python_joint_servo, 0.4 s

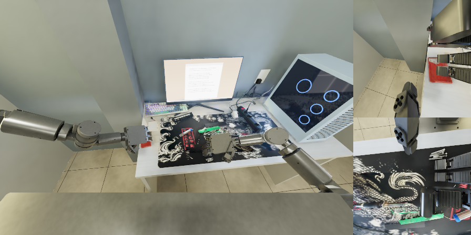R joints -81 72 -119 103 70 -62 103, 388 -244 37, 4 -28 -96, -59 -78 21, 59, tips -61 -58 142, -74 -124 140, -51 -144 139, -5 -90 65. L joints -154 -57 -151 -98 -145 -25 113, 448 235 69, 11 56 -82, 82 -52 -25, 67, tips -60 74 136, -70 147 128, -48 174 130, -11 105 32. Torso joints 37. Base. Camera 57 -1 695, 69 -1 -72, 0 -100 1
right.servo_j([-1.420, 1.261, -2.075, 1.792, 1.221, -1.088, 1.806])
right.gripper.move(0.059)
right.move_thumb(-0.061, -0.058, 0.142)
right.move_index(-0.074, -0.124, 0.140)
right.move_middle(-0.051, -0.144, 0.139)
right.move_ring(-0.005, -0.090, 0.065)
left.servo_j([-2.693, -0.996, -2.631, -1.709, -2.537, -0.433, 1.965])
left.gripper.move(0.067)
left.move_thumb(-0.060, 0.074, 0.136)
left.move_index(-0.070, 0.147, 0.128)
left.move_middle(-0.048, 0.174, 0.130)
left.move_ring(-0.011, 0.105, 0.032)
torso.move(0.037)
base.move(0.000, 0.000, 0.000)

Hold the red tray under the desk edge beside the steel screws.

right.gripper.move(0.061)
right.move_thumb(-0.060, -0.058, 0.142)
right.move_middle(-0.051, -0.145, 0.140)
left.servo_j([-2.671, -1.007, -2.643, -1.683, -2.521, -0.433, 1.960])
left.gripper.move(0.070)
left.move_thumb(-0.060, 0.073, 0.136)
